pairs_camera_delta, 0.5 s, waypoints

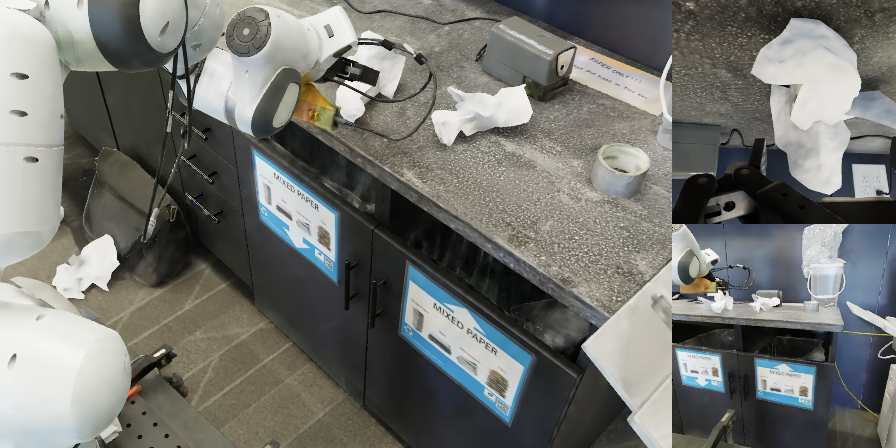R 26 -272 1222, 42 -4 91, -86 -35 38, 88. Camera 752, 0 -71 -70

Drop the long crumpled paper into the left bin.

position x=+20 y=+23 z=+66 rotation rx=+2.9 ry=+0.6 rz=-1.2
